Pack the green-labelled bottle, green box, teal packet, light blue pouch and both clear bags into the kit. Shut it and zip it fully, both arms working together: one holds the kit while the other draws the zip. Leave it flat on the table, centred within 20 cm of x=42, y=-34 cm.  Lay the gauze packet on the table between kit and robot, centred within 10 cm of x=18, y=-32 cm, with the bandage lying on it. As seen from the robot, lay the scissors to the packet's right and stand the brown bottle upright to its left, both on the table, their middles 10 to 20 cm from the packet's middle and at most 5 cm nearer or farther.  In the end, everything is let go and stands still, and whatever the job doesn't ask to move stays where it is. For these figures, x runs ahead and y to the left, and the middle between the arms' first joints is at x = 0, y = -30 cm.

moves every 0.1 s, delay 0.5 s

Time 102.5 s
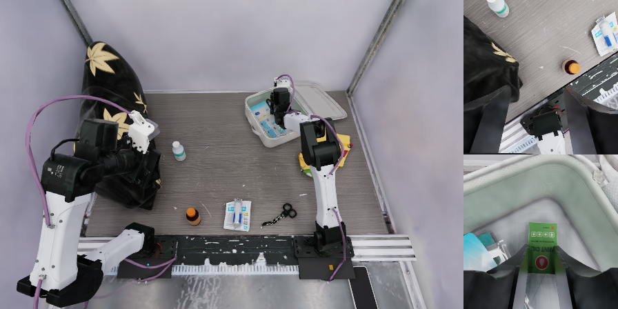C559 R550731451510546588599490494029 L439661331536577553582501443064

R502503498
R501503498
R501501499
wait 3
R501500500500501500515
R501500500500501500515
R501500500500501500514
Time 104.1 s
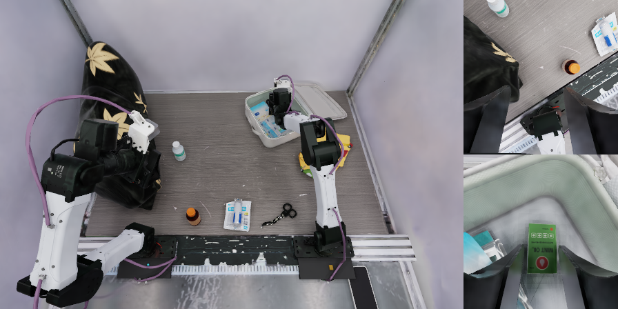C559 R550732450510546588599489494043 L439661331536577553582501443064

R486398491517498504540
R465388481520495504529
R445395470520493504500
R427433456515490503500
R420468451511490501500
R423492449508490500500
R428498451508491500500
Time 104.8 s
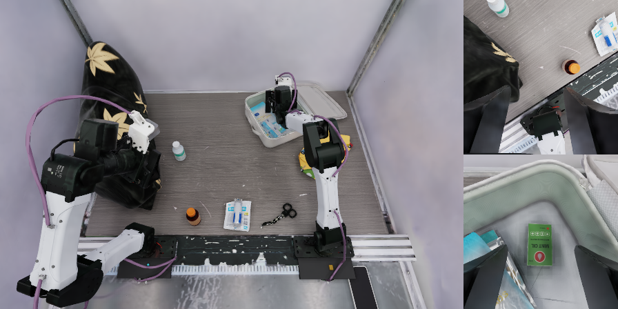C559 R548716448509539591599492494083 L439661331536577553582501443064

R432490453510492502500
R431478455513492505500
R430473456514492507500
R429474455514492508500
R429477455513493508500
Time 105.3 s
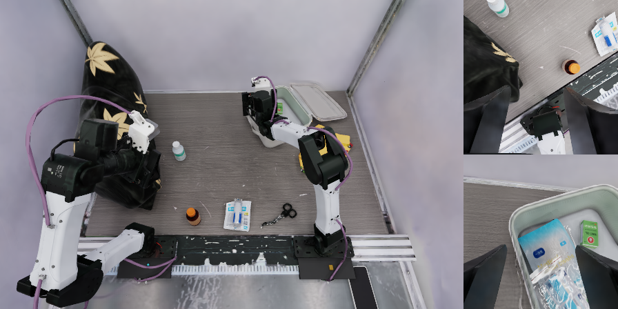C559 R517709428493532595599490510083 L439661331536577553582501443064

R430484455512493508500
R430494454510493508500
R430503455508493508500
R429503456507493508500
R427495458507492509500
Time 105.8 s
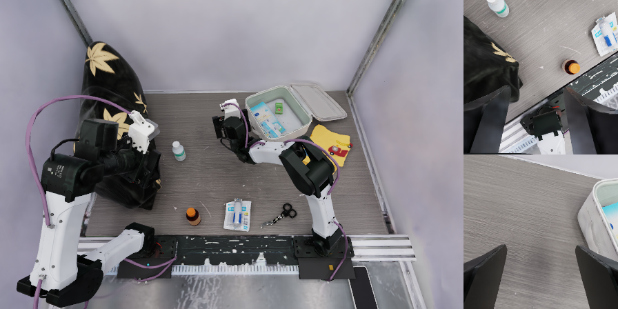C559 R487709408478522595596491525083 L439661331536577553582501443064

R442487469507494509500
R458485479505495508500
R480486493504499506500
R491487501503500504500
R496489504502501504500
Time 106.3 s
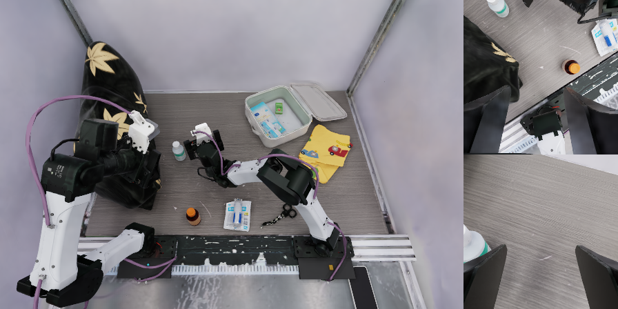C559 R459714388464514592593493537083 L439661331536577553582501443064

R496490504502501503500
R496490504502501503500
R496491503502501503500
R497492503
R498495502
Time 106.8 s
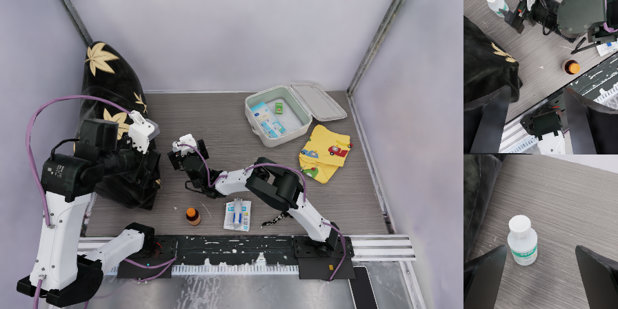C559 R449712381459509591591496541083 L439661331536577553582501443064

R499498501
hold
hold
hold
R491515505
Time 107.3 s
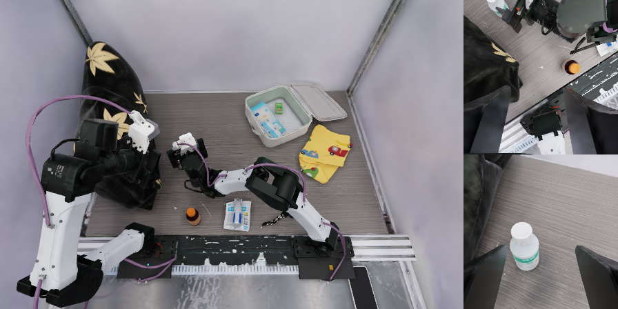C559 R448710382460507591591498541083 L439661331536577553582501443064

R482529511
R476541515500499499500
R478547515499499497500
R484534511
R486517508
R491504506
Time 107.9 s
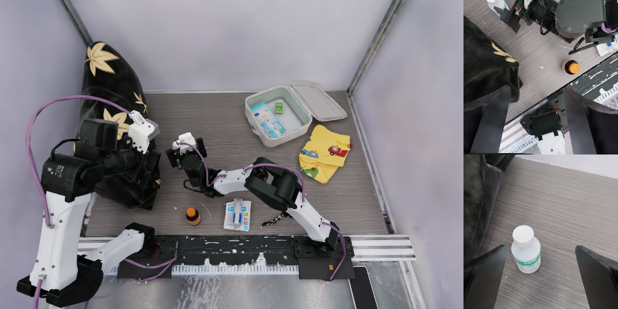C559 R444714384460505591592500540083 L439661331536577553582501443064

R493500505
R496502503
R498504501
R499504501
R499503500
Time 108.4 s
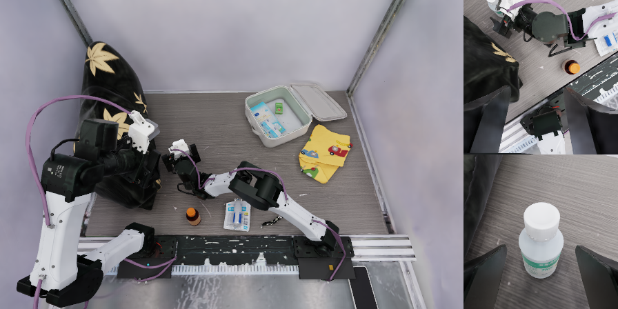C559 R438726387460507591592498540083 L439661331536577553582501443064

R499502500500498499460
R499502500500498499460
R499502500500498499460
R500502500499498499460
R500502500499499499460
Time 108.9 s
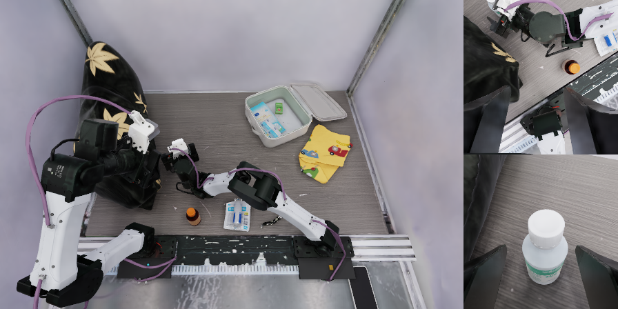C559 R437726388460506591592499540083 L439661331536577553582501443064

R501502500499499499460
R501502499499500499460
R501502499
R501502499
R501502499
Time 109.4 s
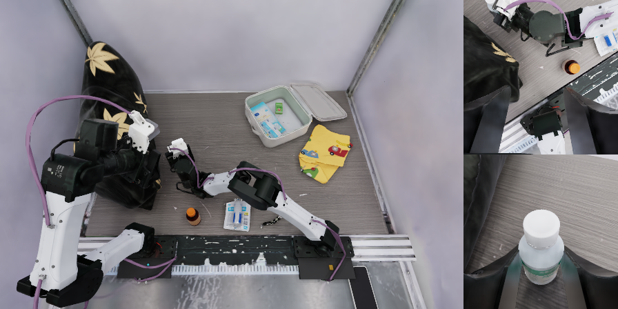C559 R437726388459506591591498541044 L439661331536577553582501443064

R501502499
R501502499
R501502499
R501502499
R501502500
R501502500
R501502500
R501502499
R501502499
R501502499
R501502500
R501502499
R501502499
R501502499
R501502500
R501502500
R501502500
hold
R501502500
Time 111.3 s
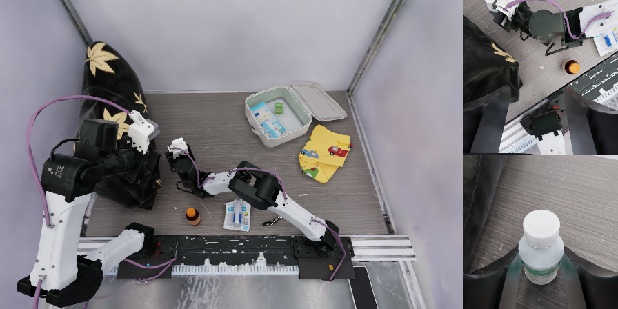C559 R437726388459507591591498541044 L439661331536577553582501443064

R501502500
R501502500
hold
R504479500502500502490
R507456501503500504490
R533445510502502499490
R555434521501504496490
R573429531501504492490
R578425538501504489490
R575431537499501487490
R572442532497498483490
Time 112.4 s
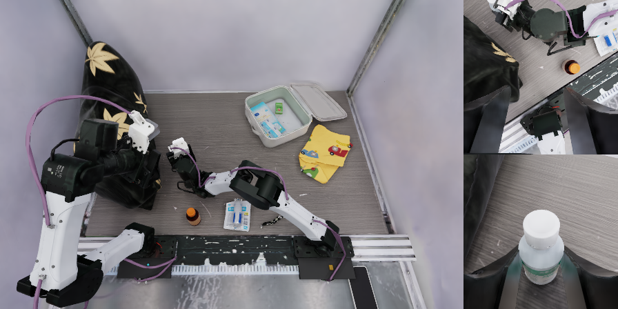C559 R441726386459512590590494542044 L439661331536577553582501443064

R572454528494497482490
R572462526491496481490
R573465526490496483490
R573463527490496485490
R572456532491497489490
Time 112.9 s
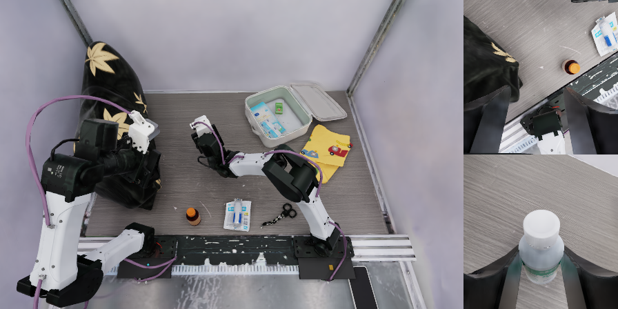C559 R476711399471530591590476536044 L439661331536577553582501443064

R570447535492497492490
R569444535493497495490
R570446534493498496490
R572457533491498497490
R573470534489498498490
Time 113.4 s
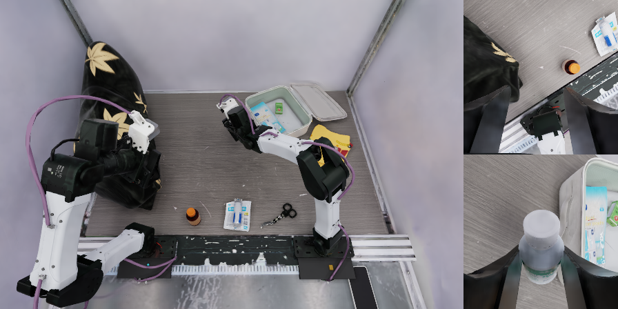C559 R512710407485559579581461544044 L439661331536577553582501443064

R563505533485498499490
R556537528481498499490
R529566517479496499490
R505579511480494499490
R489566510487493500490
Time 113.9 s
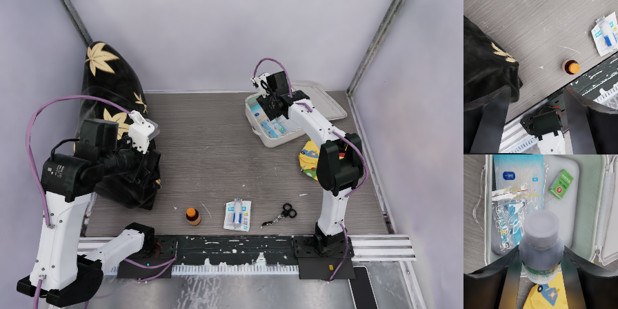C559 R545696418494573568581464546044 L439661331536577553582501443064

R487550513493494501490
R490526517500496501490
R492508521505497501490
R493496524508498501490
R493494524509498501490
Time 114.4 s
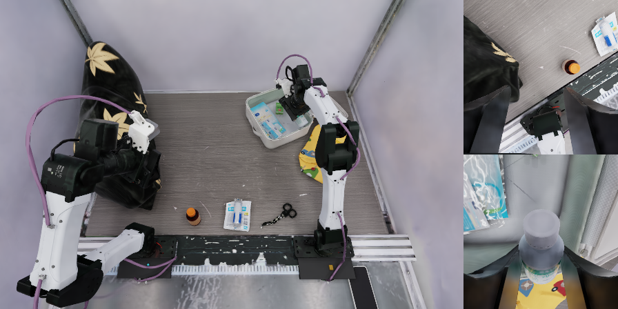C559 R563722419498593538581480554044 L439661331536577553582501443064

R492494524509498501490
R493494524509498501490
R493494524509498501490
R492494524509498501490
R493495523508498501490
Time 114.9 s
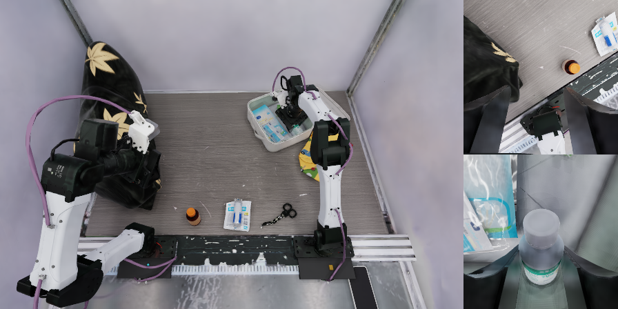C559 R562731416497596530581484557045 L439661331536577553582501443064

R494495519508498501490
R495496514506498501490
R497496508504499501490
R498497504
R499498501
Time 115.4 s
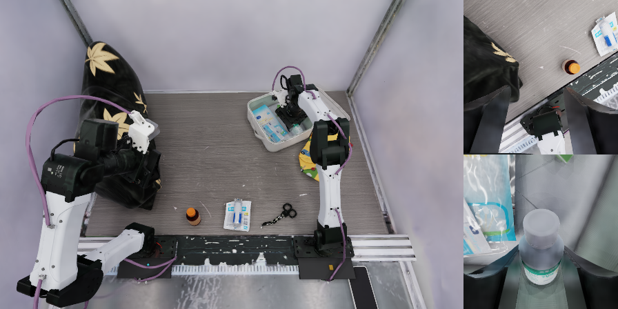C559 R562730419497595532580483557045 L439661331536577553582501443064

hold
hold
hold
R500499499500500500514
R500499499500500500514
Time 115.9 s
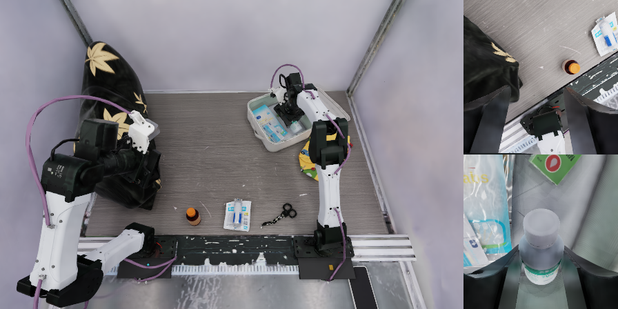C559 R561730422496593536579481558045 L439661331536577553582501443064

R500499499500500500513
R500499499
hold
hold
hold
R499481499504501501500
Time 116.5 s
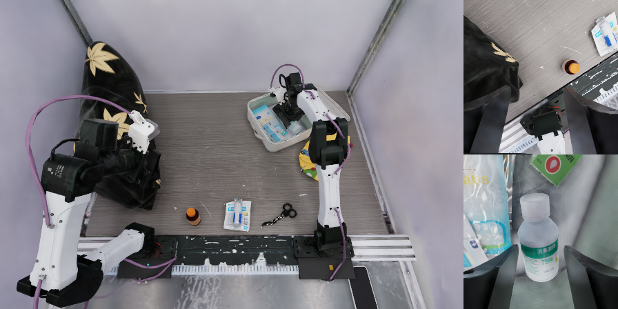C559 R560730423496593537579481558057 L439661331536577553582501443064

R498463499507502502500
R477445494507505506500
R457432489507509511500
R437435482504512514490
R426443477500514517490
R426456472496514517493
R430465470494513516500
R452489475492510510500
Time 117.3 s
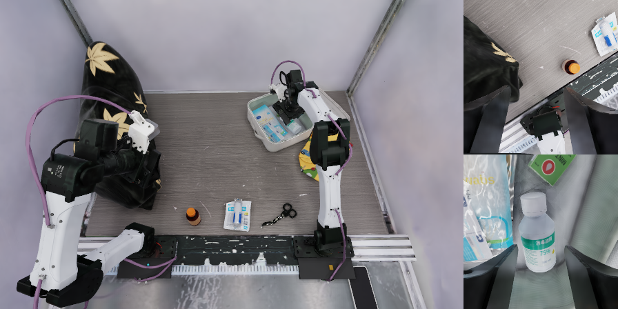C559 R556720423494590542581480555057 L439661331536577553582501443064

R472513481490507505500
R492527488489506501500
R503529494490505499500
R507523496492505498500
R507519497493504498500
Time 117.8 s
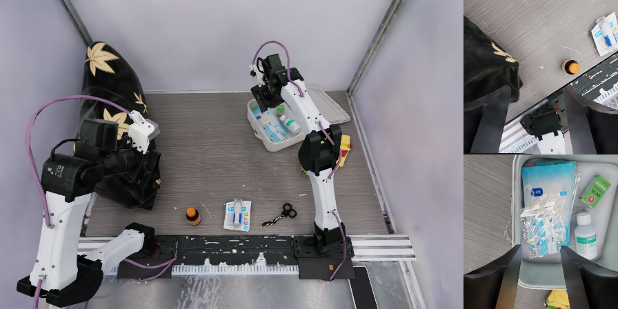C559 R525697417480584550588493547048 L439661331536577553582501443064

R507517498494504499500
R506516499495503499500
R506513499496503499500
R504508499497502499500
R504505499
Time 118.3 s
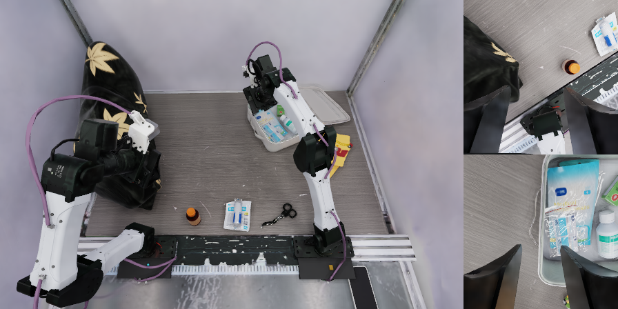C559 R522700414479587545589497546048 L439661331536577553582501443064

R503504499
hold
R500497501
R499496501
R499497501
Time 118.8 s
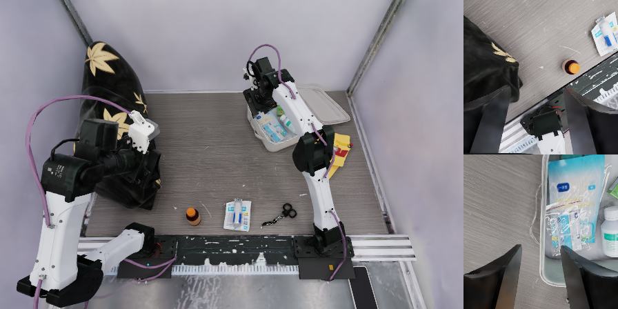C559 R522703414481589542590498544048 L439661331536577553582501443064

R499496501
R499497501
R499497501
R499497501
R500498501
R500498501
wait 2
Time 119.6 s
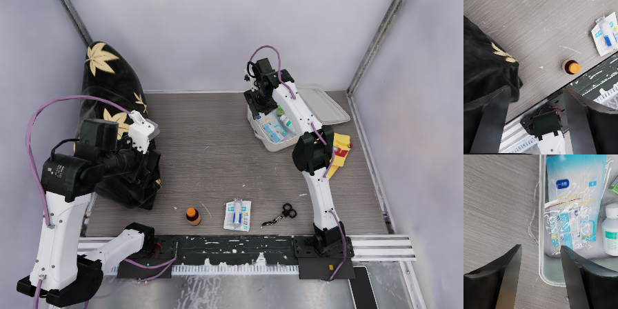C559 R523704414481589541590499543048 L439661331536577553582501443064

R500513500500501500500
R501527501499502499500
R502541501498503499500
R501540504501504500500
R500529509505504502500
R499519510507503502500
R498501512508502502500
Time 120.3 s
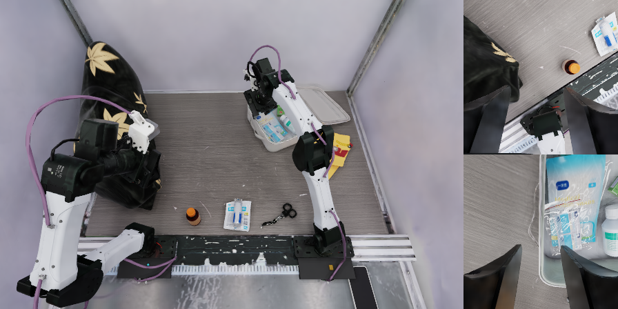C559 R523708413482590540590499543048 L439661331536577553582501443064

R498489512508502502500
R499484510507502502500
R501484507506502501500
R501485505505502501460
R502485505505502501460
